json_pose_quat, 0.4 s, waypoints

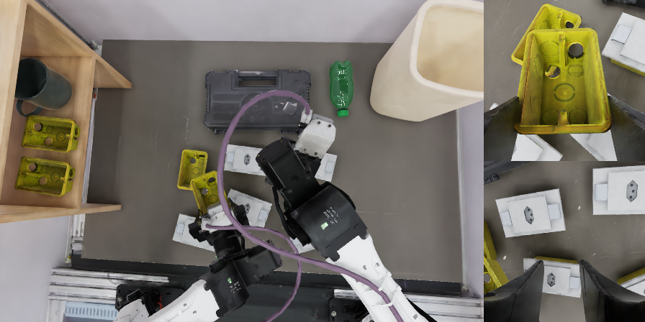R 374 -54 236, 53 1 -85, -25 -95 -17, 34. L 276 109 151, 82 40 -41, 39 -91 -11, 75. Camera 314 -1 861, 11 6 -99, 4 -100 -6
{"right": {"position": [0.374, -0.054, 0.236], "rotation": [0.047, -0.950, 0.144, -0.272], "gripper": 0.034}, "left": {"position": [0.276, 0.109, 0.151], "rotation": [0.157, -0.829, -0.140, -0.519], "gripper": 0.075}}

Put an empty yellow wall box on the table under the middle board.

{"right": {"position": [0.374, -0.051, 0.235], "rotation": [0.048, -0.951, 0.141, -0.272]}, "left": {"position": [0.260, 0.221, 0.149], "rotation": [0.258, -0.773, -0.256, -0.520], "gripper": 0.034}}
